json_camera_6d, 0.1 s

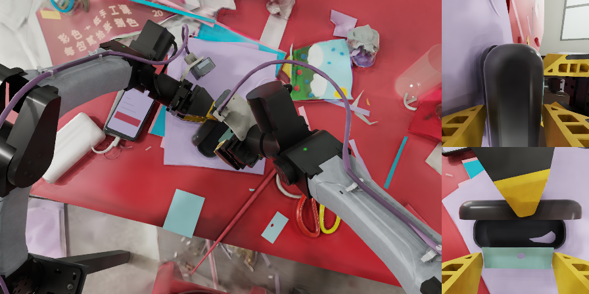R 26 -27 692, -47 -15 87, 62 -76 20, 62. L -20 -65 724, 86 46 22, 27 -3 -96, 50. Camera 736, 2 -25 -97
{"right": {"position": [0.026, -0.027, 0.692], "rotation": [-0.632, -0.632, -0.448, 0.618, -0.760, 0.201], "gripper": 0.062}, "left": {"position": [-0.020, -0.065, 0.724], "rotation": [0.440, -0.885, 0.151, 0.266, -0.032, -0.963], "gripper": 0.050}}

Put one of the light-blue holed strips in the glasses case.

{"right": {"position": [0.026, -0.027, 0.694], "rotation": [-0.635, -0.632, -0.445, 0.616, -0.761, 0.202], "gripper": 0.057}, "left": {"position": [-0.020, -0.065, 0.724], "rotation": [0.440, -0.885, 0.151, 0.265, -0.033, -0.964], "gripper": 0.046}}
